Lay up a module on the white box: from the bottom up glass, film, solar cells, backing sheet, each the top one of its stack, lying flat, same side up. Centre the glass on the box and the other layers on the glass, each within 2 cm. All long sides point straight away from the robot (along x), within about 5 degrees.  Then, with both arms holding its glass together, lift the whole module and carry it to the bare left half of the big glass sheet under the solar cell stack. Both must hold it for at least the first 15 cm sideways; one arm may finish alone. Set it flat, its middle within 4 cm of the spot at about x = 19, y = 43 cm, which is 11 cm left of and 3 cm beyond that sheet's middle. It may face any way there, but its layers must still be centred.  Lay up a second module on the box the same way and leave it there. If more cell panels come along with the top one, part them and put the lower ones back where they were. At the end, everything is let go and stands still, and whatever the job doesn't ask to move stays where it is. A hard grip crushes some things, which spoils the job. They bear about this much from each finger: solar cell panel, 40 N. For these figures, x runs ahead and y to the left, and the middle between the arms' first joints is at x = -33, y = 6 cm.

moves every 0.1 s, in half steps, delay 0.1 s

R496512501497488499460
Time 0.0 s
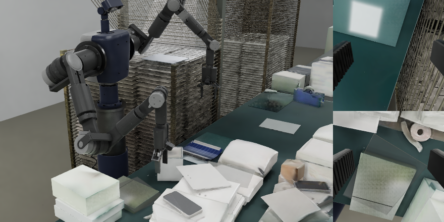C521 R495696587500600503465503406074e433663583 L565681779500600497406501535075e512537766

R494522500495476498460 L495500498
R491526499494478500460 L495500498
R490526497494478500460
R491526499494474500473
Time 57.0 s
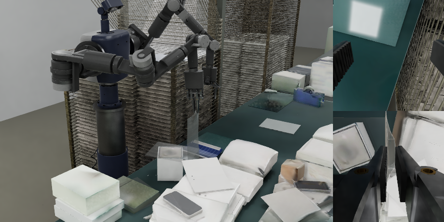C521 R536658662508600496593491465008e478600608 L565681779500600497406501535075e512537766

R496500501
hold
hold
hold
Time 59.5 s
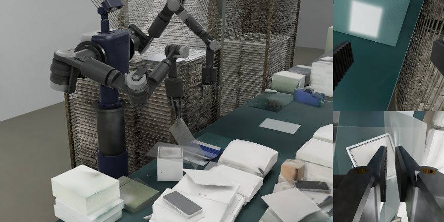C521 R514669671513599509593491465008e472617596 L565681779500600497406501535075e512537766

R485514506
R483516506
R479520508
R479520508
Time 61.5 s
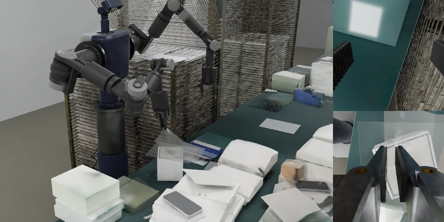C521 R496686677513599509593491465008e468626594 L565681779500600497406501535075e512537766

R481524507
R481524507e498496494
R485520506e500490494
R488520502
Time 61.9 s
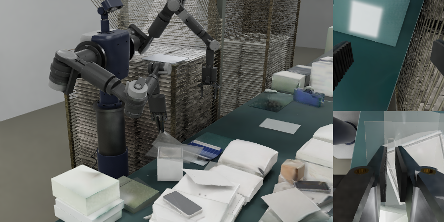C521 R493691679512599509593492465008e467628594 L565681779500600497406501535075e512537766

R487522505
R485524506
R485524506
R491514503e502490495
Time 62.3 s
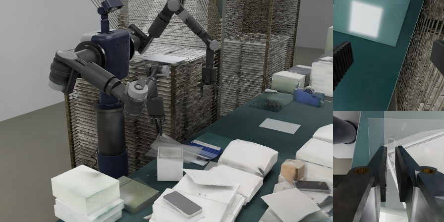C521 R491695679513599509593491465008e467629593 L565681779500600497406501535075e512537766

R490514502e502486495
R494516500
R490520502
R491518503
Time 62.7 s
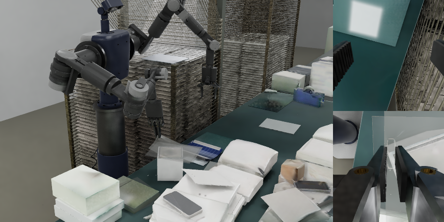C521 R489699680513599509593491465008e466628593 L565681779500600497406501535075e512537766

R492514503
R494514502e503486497
R494514502e504482494
R497512497
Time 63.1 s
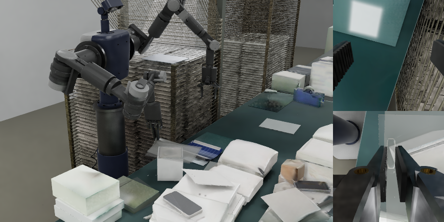C521 R487702681512599509593492465008e466629592 L565681779500600497406501535075e512537766

R496510500
R496510501
R496510501
R496508501e505484496
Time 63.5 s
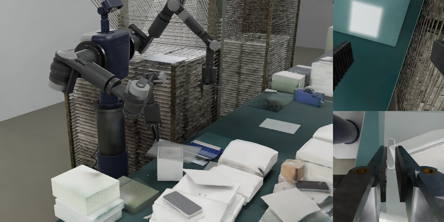C521 R487704681513599509593491465008e466628592 L565681779500600497406501535075e512537766

R498508501e507480495
R501506497
R499506498
R498506501
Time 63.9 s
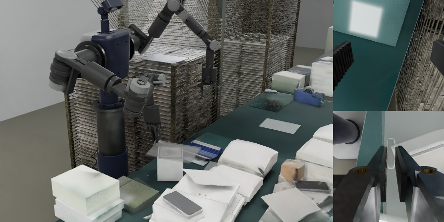C521 R486706681512599509593492465008e467626592 L565681779500600497406501535075e512537766

R498504501
R500504500e506482498
R500506500e508478497
R501504497
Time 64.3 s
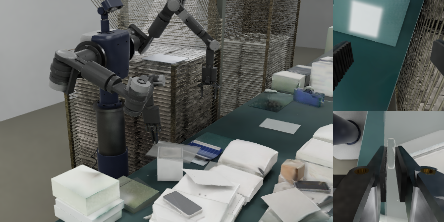C521 R485707681512599509593492465008e467625592 L565681779500600497406501535075e512537766

hold
R500504500
R500506500
R500504500e506482500
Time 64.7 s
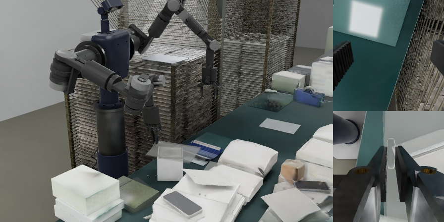C521 R486707681512599509593491465008e467624592 L565681779500600497406501535075e512537766

R500504500e506478500
R501504497
hold
hold
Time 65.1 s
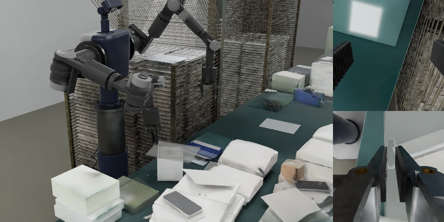C521 R485709681512599509593492465008e468622592 L565681779500600497406501535075e512537766

hold
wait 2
R500500500500500500514 L501508491499492503478
R500500500500500500512 L499514481500484504478
R500500500500500500511 L498518477500482504485
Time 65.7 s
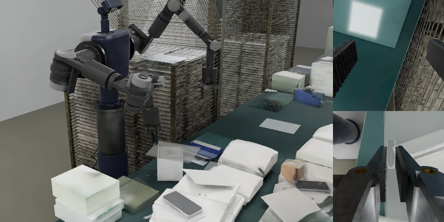C521 R485709681512599509593492465013e468622592 L565682778499600497405500531060e512538765

L499518479500486504500
Re506480500 L499518481498486505468
Re506476500 L501518478498484505467
R503500497 L500518477498482505477
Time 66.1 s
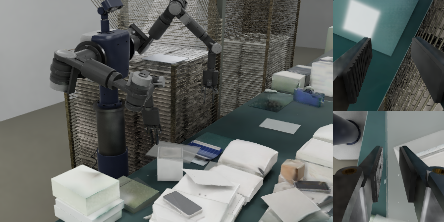C521 R485709681512599509593492465018e469620592 L565685773496600495402497519032e514542762

L499518479500484504500
R500488500 L500516483500486504505
R502476499 L500516483500488504500
R504472499e508462499 L500516483498486505500
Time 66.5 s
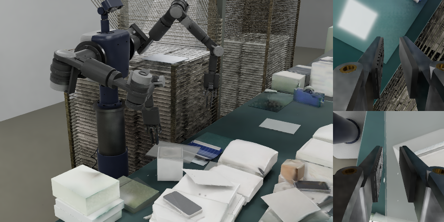C521 R485708681512599509593492465018e469618592 L564689768494600493400494507017e516546761

R504470499500502500500e508458499 L499516481498486505500e514510510
R505472496 L500514483500488504500e515506512
R512484491500506500500 L500512483499490503500
R520494484500510500500 L500512487499492503500
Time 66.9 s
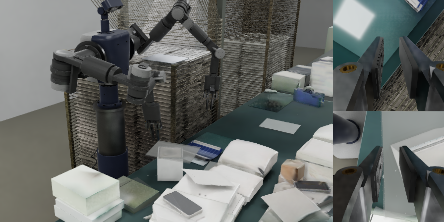C521 R486702681512599509593492463018e470613591 L565691765491599492400491497017e518548761

R520496480500510500500 L500512487499492503500
R522496479501510502500 L500510487499490503500
R522496479501510502500e498476490 L500510487500490504500
R523496481499512503500e499474492 L500512487500490504500e512506510
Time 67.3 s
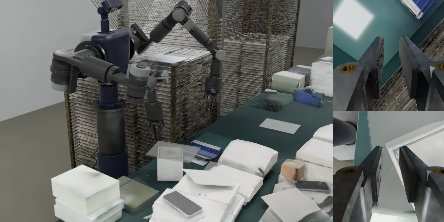C521 R490701678512599508590493458018e469612589 L565694762490599490401489490017e519550761

R524496478498510501500 L502512489499492503500e514504514
R523496481500510500500 L500510487497492503500
R522496479501512502500 L500510487499490503500
R523498481499510503500 L500510487499490503500
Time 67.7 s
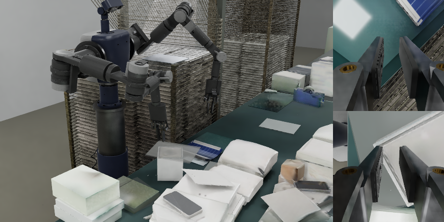C521 R494700674511599507587494452018e469609588 L565695760489599489402487485017e521552762

R523498481499510503500 L500510489499492503500
R523496481500512500500 L500510489499492503500
R522496479500512500500 L500510487499490503500
R522498479501510502500 L500510489499490503500e510504509
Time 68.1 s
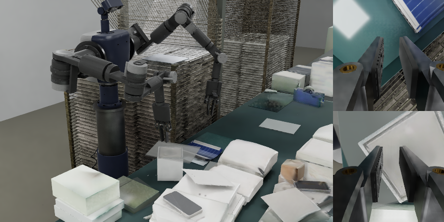C521 R498700670510599506583495445018e468609586 L565697758488598487404485478017e522554761

R517498487501508502500 L500506494499494503500e509502512
R517498487500508500500e501484497 L499506492499494503500
R520498484500510500500e500482496 L500508489499492503500
R524496478498510501500 L500510487499492503500
